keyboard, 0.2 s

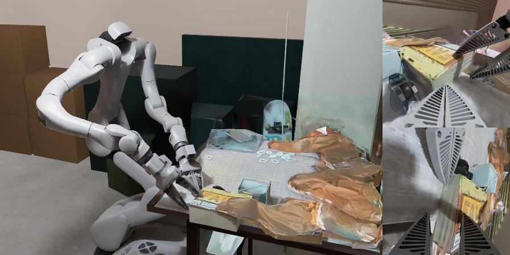R 6 803 1365, 70 71 -8, 71 -70 -6, 71. L 35 826 1450, 30 47 -83, -94 0 -34, 0. Camera 851, 0 34 94, 100 0 0

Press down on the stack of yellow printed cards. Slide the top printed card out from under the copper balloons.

R> a12 w5 x1
